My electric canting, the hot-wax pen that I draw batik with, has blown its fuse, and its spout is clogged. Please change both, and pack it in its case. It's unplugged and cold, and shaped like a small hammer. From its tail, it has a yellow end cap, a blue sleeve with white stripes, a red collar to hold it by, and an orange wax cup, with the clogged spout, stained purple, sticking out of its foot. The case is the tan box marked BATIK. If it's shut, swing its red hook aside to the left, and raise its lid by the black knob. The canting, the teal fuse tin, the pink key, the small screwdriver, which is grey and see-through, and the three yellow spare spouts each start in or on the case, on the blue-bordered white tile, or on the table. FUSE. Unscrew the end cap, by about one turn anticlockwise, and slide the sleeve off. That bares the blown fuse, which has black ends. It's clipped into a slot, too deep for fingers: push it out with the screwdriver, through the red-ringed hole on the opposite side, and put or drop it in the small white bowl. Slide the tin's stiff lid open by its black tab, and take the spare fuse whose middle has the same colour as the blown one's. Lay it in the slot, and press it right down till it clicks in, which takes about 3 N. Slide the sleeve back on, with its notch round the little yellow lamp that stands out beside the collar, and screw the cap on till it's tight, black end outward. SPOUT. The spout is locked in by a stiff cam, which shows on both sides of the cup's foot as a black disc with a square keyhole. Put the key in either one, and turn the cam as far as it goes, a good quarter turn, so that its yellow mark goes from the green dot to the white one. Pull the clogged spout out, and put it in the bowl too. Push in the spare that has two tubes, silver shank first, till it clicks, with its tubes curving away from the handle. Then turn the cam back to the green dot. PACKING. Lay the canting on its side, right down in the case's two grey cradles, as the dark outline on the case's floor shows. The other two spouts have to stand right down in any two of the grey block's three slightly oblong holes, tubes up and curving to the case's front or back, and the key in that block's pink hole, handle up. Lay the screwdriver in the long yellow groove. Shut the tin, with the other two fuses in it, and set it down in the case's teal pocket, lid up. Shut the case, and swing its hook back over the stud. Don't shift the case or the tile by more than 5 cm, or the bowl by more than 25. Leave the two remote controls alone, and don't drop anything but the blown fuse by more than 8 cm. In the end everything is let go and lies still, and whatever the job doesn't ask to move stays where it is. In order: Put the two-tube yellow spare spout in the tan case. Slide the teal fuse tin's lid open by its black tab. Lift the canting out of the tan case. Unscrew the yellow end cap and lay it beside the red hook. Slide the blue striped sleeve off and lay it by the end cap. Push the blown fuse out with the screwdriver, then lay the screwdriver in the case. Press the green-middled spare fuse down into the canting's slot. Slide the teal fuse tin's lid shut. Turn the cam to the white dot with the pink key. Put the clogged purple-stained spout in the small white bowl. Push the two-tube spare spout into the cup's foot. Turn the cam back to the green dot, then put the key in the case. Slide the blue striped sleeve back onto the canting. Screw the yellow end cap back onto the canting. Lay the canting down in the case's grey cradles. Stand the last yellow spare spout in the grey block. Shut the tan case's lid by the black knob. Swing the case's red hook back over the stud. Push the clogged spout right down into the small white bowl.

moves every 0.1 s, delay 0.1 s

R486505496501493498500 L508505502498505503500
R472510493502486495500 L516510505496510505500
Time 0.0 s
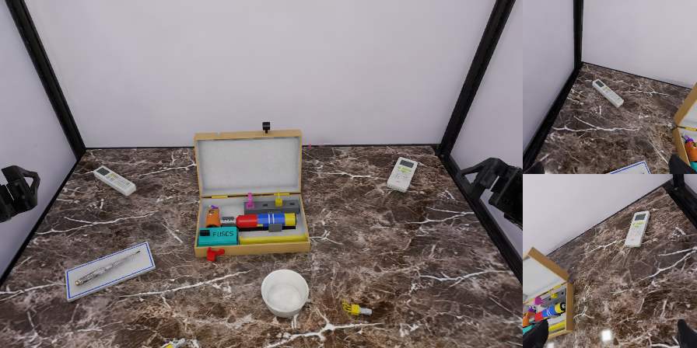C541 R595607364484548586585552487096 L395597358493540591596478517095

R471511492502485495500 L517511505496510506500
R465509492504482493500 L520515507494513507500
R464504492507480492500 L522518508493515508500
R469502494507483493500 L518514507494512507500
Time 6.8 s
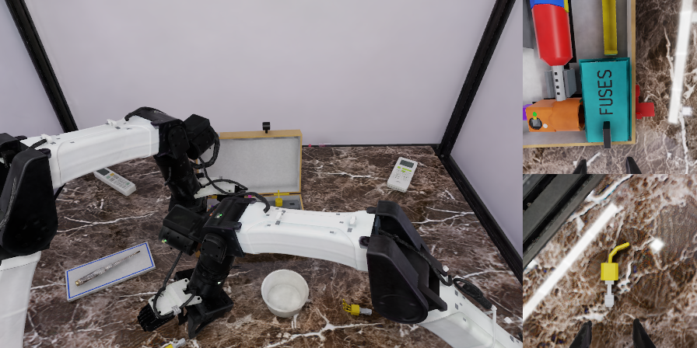C541 R466659326463588469436501577031 L467646381517599502505501400030

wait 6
R499504500 L501504501
R498508498500501498500 L502508502
R496512497 L503513502
R495514496 L504517502
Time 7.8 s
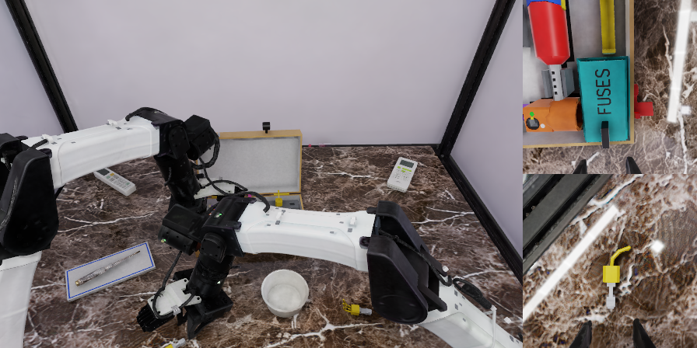C541 R465659326463587468436501577031 L467646381517599501505501400030

R496514495 L504518501
R495511497 L503518499
R494509498 L502517498
R494509500 L502517498
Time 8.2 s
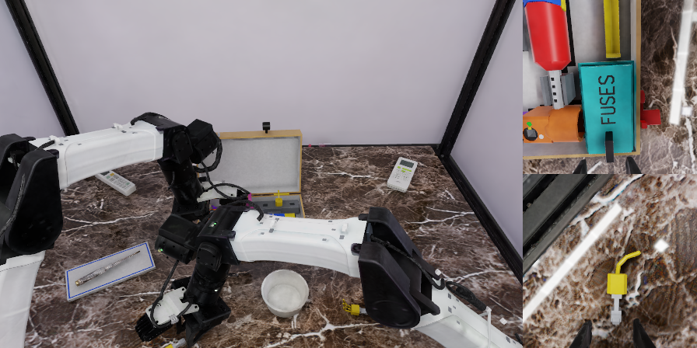C541 R465663324465588467435503576031 L468650382517599502504501400030

R493508500502502501500 L501517498
R493507500502502501500 L501516498
R495506501 L501513498
R496506501 L500510498
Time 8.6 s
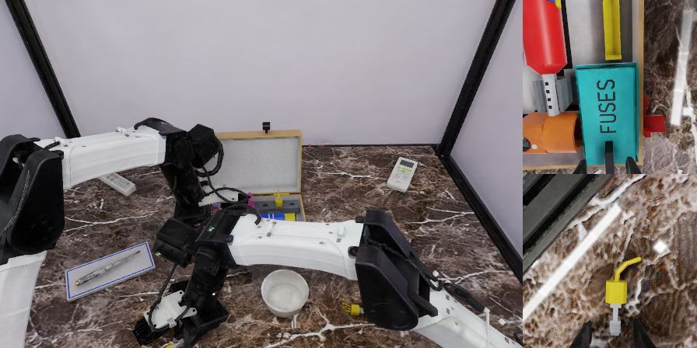C541 R464664323464588467435502576031 L468652382517599502504501400030

R498506502 L500508498
R498505503501503500500 L499508497
R498505503 L499508497
R499505502 L499506497
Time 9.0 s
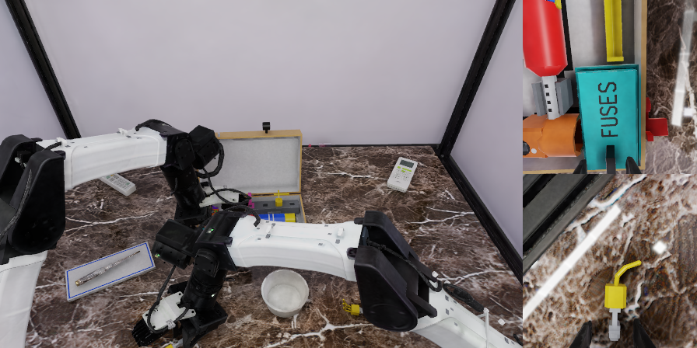C541 R463664323464587467435501576031 L468653382517599502504501400030

R500505502 L500503499
R501505501
R501502502
hold
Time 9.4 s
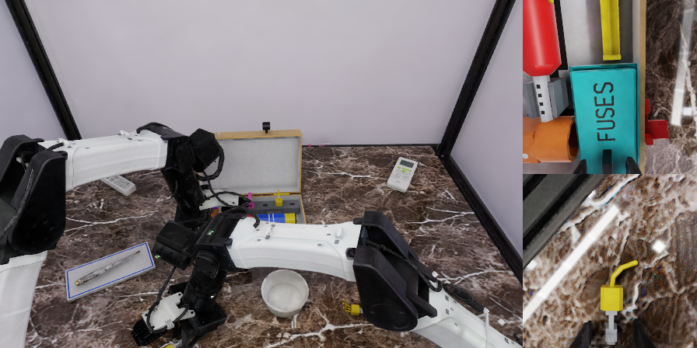C541 R463666324463587468436501577031 L468654382517599502504501400030

hold
hold
R501499500501500500470 L500500499499500500470
R500499500501500500470 L500500499499500500470
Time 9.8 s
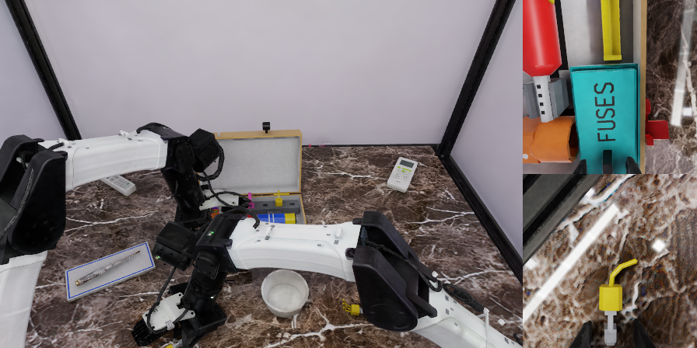C541 R463666324463588469437501577016 L468654382517599502504501400016

R502499499500500499485 L500500499499500500485
R502499500500500499494 L500500499500500500495
R502499500500500499494 L500500499500500500495
R502499500500500499494 L500500499500500500495
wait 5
R500495500 L495500500
R500491500 L489500501500499500495
R500488500 L480501501
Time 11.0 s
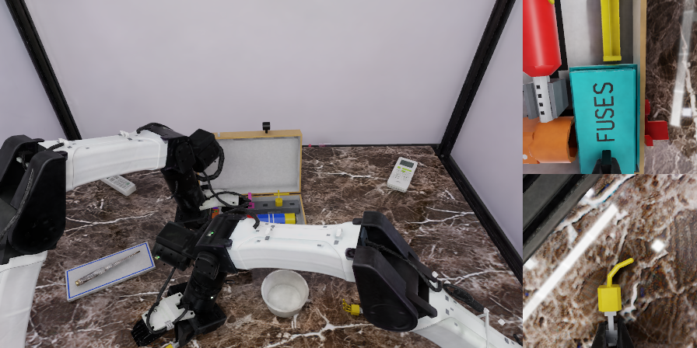C541 R463666324464588469437501577008 L468654381517598502504501400006

R498485500 L470501500
R496483500 L464501498
R494483500500499503494 L459501499499500503495
R494484500500499504494 L460501500499501504495
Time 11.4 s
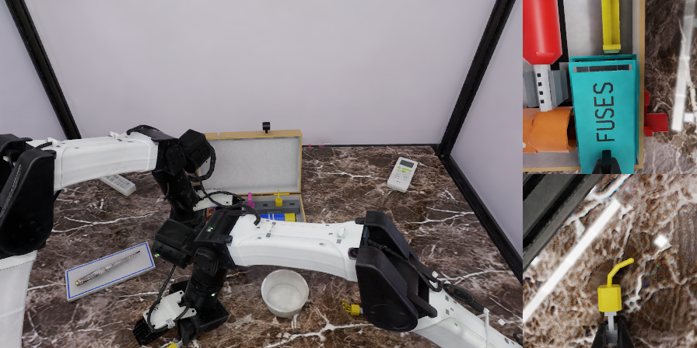C541 R465664324467589469437503578008 L464654381521598502506501400006

R494487500499499504494 L469500500499501505495
R495490499499499503494 L472500500500501505495
R494489499499499504494 L473500500500501505495
R493488500499499504494 L470499500500500505495
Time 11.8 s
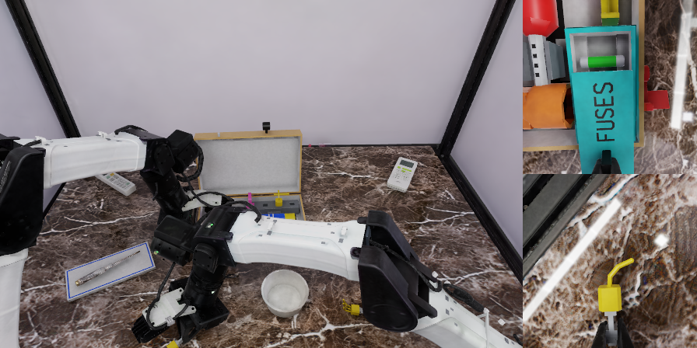C541 R465662324467589470437503578008 L460654381522598502505501400006

R492489500499499504494 L469500500500500506495
R492488500499499504494 L471499500500500506495
R493491499499499504494 L471499500500500506495
R495496498499499503494 L472499500500500505495
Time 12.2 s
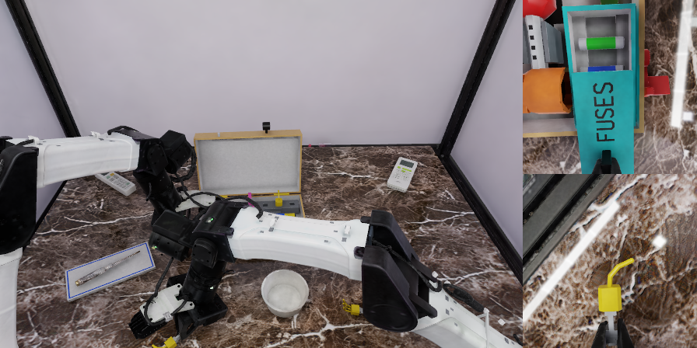C541 R464659324466589470437502578007 L457655381522598501505500400006

R495498498499499503494 L474499500500500505495
R495498499499499503494 L477499500500500505495
R495498499499499503494 L479498501500500506495
R495498499499499503494 L480498501500500506495
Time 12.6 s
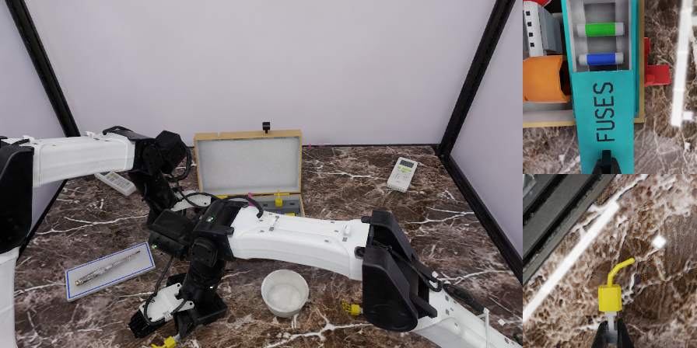C541 R464659324466589470437502578007 L455655381522597501504500400006

R495498499499499503494 L482498500500500505495
R495498499499499503494 L486498500501500505495
R495498499 L491498500501500504495
R496498499 L495499501
